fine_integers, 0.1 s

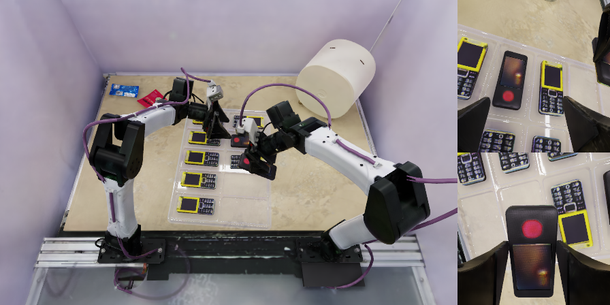R 253 -72 131, 6 66 -75, 95 -26 -16, 55. L 399 10 123, -3 -96 -28, -95 -6 30, 86. Camera -111 11 859, 48 -1 -88, 0 -100 1
25329,-7177,13066,-20530,-14678,-6244,5505,39859,1039,12298,15563,-11604,8317,8624

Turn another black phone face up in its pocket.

24550,-8980,18458,-18672,-10114,-6714,4072,36240,2429,18402,15121,-8172,8614,8720
